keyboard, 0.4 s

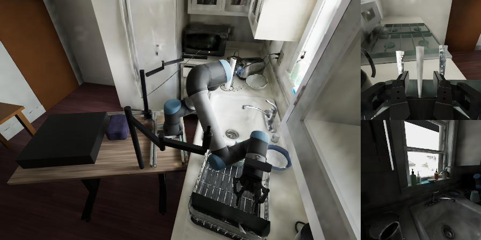R 239 658 277, -36 38 -85, -92 -1 38, 41. Camera 877, 0 66 76, 100 0 0

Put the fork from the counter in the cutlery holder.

> d35 r26 w84 i7 l3 z44
